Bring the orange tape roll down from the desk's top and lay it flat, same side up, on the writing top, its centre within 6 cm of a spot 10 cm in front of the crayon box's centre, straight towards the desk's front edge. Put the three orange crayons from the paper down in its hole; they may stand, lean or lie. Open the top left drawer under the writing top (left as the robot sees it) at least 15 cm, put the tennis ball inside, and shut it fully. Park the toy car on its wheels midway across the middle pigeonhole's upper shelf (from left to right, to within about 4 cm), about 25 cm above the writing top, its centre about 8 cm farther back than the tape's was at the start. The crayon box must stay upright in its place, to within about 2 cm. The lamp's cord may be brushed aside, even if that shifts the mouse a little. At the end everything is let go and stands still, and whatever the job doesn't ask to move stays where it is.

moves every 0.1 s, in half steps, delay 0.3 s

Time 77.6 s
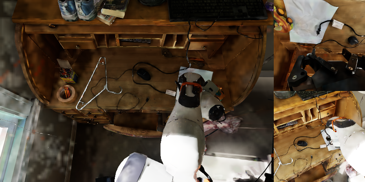C570 R575722343499577564400502495088e516607231

R648596435526510507500
R628594441522508508500
R596588457515508509500
R573582469508508509500
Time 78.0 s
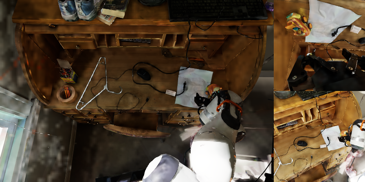C570 R599727334499564577400503495088e531613228

R546576480502510509500
R528570487498510510500
R518568488495510509500
R516568484493508511500
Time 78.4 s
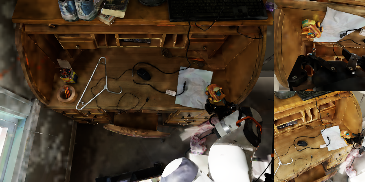C570 R612730328498555584400504495088e540618225

R516570482493510511500
R515572480493510511500
R515568480493508511500
R511556485494506508500
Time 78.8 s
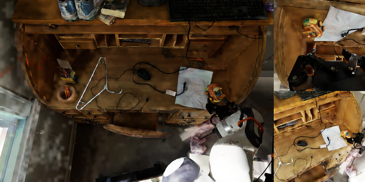C570 R613730329498554584400504495088e541620225

R508534491495506507500
R503512500
R500498503
R498490501
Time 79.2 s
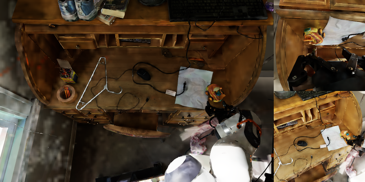C570 R615738326499555583400501498088e543623226

R497492500
R496496495
R496496495
R495496494
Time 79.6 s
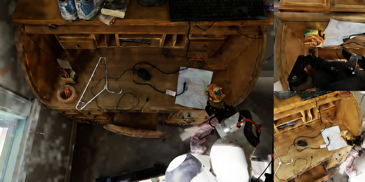C570 R616739327499555583400499499088e544625227

R495494494
R495494494
R493496495
R493498495
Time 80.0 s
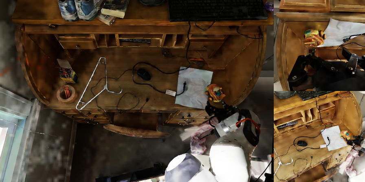C570 R616739327499556583400500500088e543625227

R493500495
R495502497
R496500498
hold
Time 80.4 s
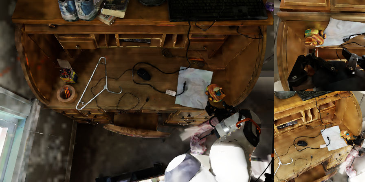C570 R616738327500556583400500500088e543624227

hold
hold
hold
hold
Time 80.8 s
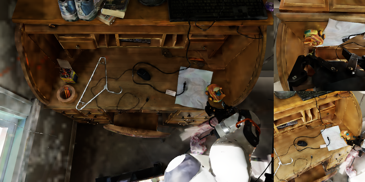C570 R615739326499556583400499500088e543624227

R513508500507494499500
R526516500513490500500
R553532498527482501500
R578550498539474504500
R601566497548470505500
R612582498552468504500
R587582521548472502500
R561578546545478501500
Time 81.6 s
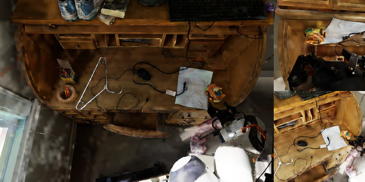C570 R619739325493547588400498493088e548630225

R527562571534484500500
R508544582524488498500
R501526580516492497500
R500514575512494498500
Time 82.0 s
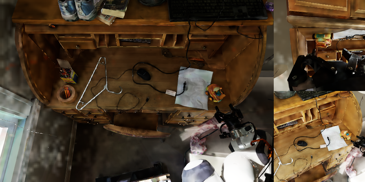C570 R630747326483526595402497483088e559654222

R504510561507496499500
R507512549
R513518528
R515520511
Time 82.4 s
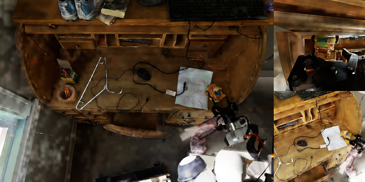C570 R628750338479519596402499479088e559668225

R516520500
R516518494
R515516496500502500460
R515516496501502502460
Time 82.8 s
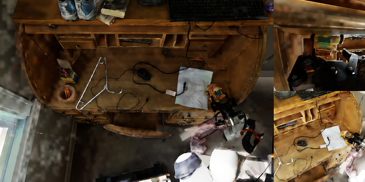C570 R627750343478518596402500478088e558672227

R512512495500500500460
R513506497502500499460
R512498498502500499460
R507496499500498497460
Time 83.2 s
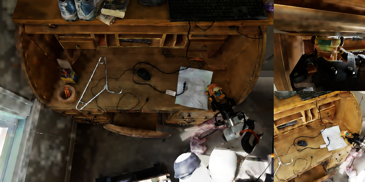C570 R628752343479518596402499479071e558674227

R503496500500498497460
R498496501500498500460
R496496501
R496496501
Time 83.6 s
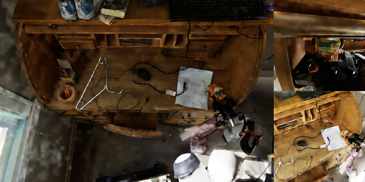C570 R630753342479518596402499479064e558677227

R496496501
R496496501
R496496501
R496496501
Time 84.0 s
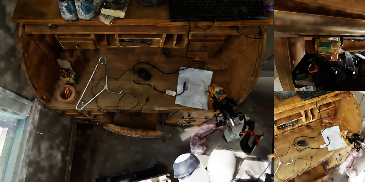C570 R630753343479518596402500479064e558678226

R494496499
R497496500
R497498500
hold
R494482499
R492466499
R472448500
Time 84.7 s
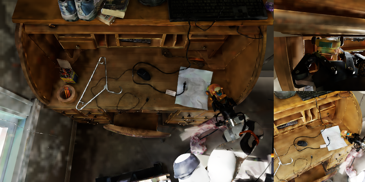C570 R629752343479517596402499478064e558677227

R450434502
R410426507
R377424508
R349424508497504497490
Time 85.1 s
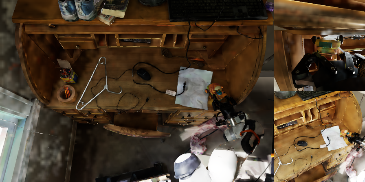C570 R628749344478517596403499477064e558674227

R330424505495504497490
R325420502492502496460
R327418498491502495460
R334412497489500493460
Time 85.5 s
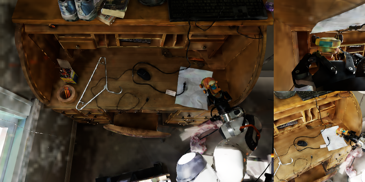C570 R613738349475513596403499475058e556656228

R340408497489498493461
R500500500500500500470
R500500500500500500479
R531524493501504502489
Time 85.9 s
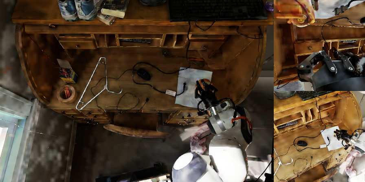C570 R589725355472512595404498472025e550637228

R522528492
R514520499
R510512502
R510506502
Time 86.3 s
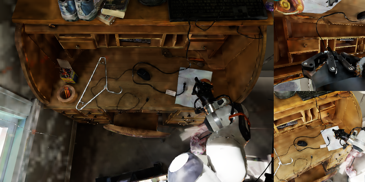C570 R585721355471513595404498471000e547631228

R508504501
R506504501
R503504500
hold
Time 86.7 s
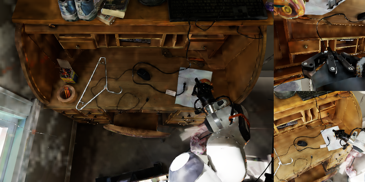C570 R586722355471513595404498471000e547633229

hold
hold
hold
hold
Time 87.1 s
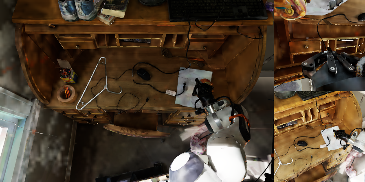C570 R586723355471512595404497472000e548633229

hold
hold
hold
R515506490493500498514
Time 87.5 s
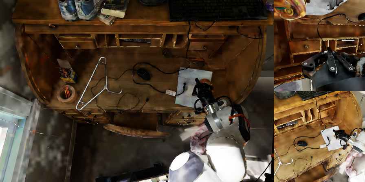C570 R586723355472512595404497472000e548633229

R527514483486502496510
R557532466474506493531
R579546451461508491522
R600558436449508488540
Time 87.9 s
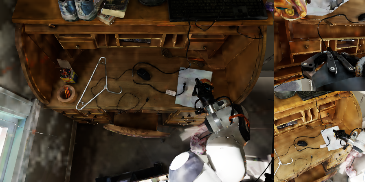C570 R587723355472513595404498472008e547633229

R614562427442510486540
R606554431444510486540
R594546441450510490540
R567536455461508493540
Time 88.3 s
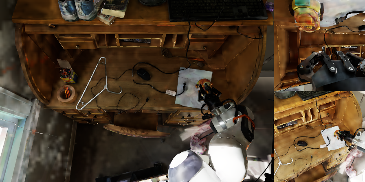C570 R600731348477529593403499476035e547633230

R549530468469506494532
R529522481479506497524
R518518488486504499515
R511514491490504500507
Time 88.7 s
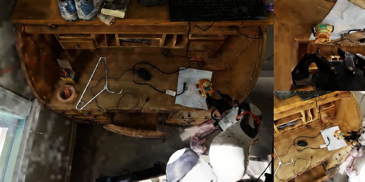C570 R613737339483550585402501480069e546633231

R509514492493502501500
R509512492493502501500
R509512492493502501500
R508510494494502502500
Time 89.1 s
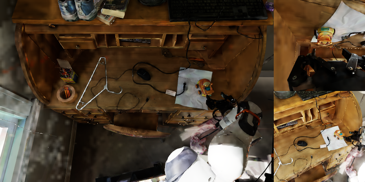C570 R615738338484553583402501481088e545634232

R505506496
R502502499
hold
R500500500
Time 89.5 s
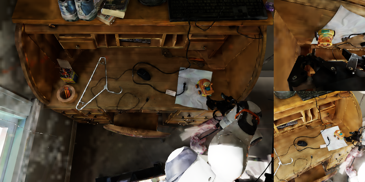C570 R616739337485556581402500481088e546634232

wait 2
R499506498508502501500
R496512498514504501500
R493528495528506503500
R491542492541510502500
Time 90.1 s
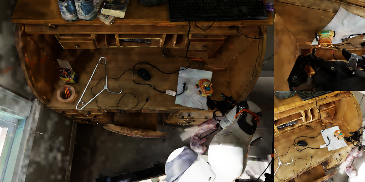C570 R616740337485556581402500482088e546635232

R485552489549510506500
R483554486553510505500
R485542510551508505500
R488530536545506501500
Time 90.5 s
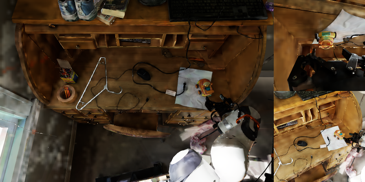C570 R616744337487546588401499485088e550638230

R493514560533504499500
R496504576523504497500
R498496579515502496500
R497494578512502495500
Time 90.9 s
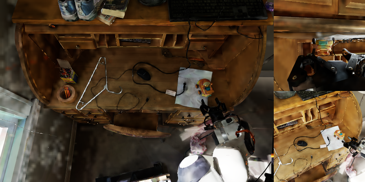C570 R613752337488526596401498488088e556649226

R499496568506502495500
R500502557
R502504540
R503504526
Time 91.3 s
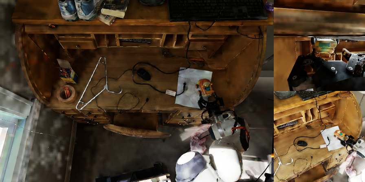C570 R612752347488519598401499488088e556656229

R504504515
R505504509
R504502507500504500460
R501502507500502500460
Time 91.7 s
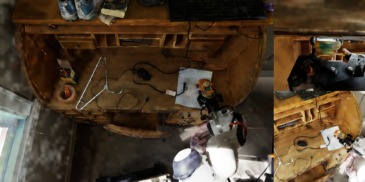C570 R611752352488518598401500488088e555659231

R498502507500500500460
R498502504499500498460
R500502500499500498460
R500502497499500498460
